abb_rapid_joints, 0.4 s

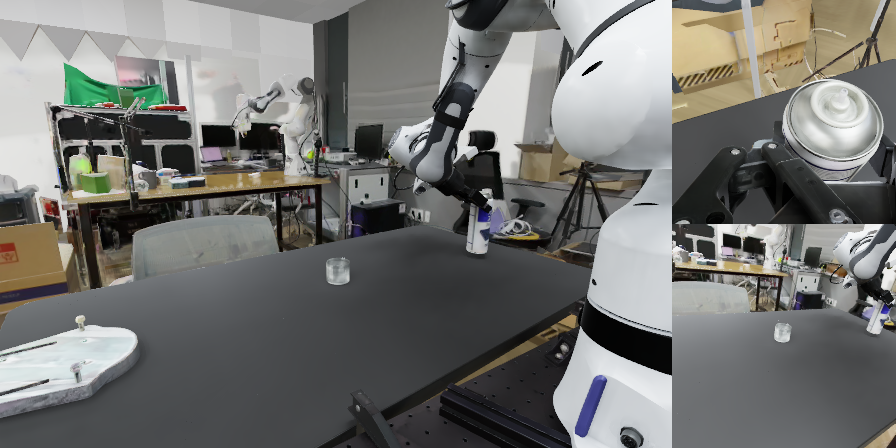R joints -21 42 -4 -94 -64 119 -54, 557 -442 153, -24 -78 -57, -95 30 0, 59. Camera -125 439 358, 84 -48 -24, -49 -87 0
MoveAbsJ [-20.6,41.9,-3.9,-94.1,-64.4,119.5,-54.1], vmax, fine, tool0;
g_MoveTo 58.9;

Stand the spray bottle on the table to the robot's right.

MoveAbsJ [-20.8,41.6,-3.8,-94.5,-64.5,119.6,-54.1], vmax, fine, tool0;
g_MoveTo 19.8;
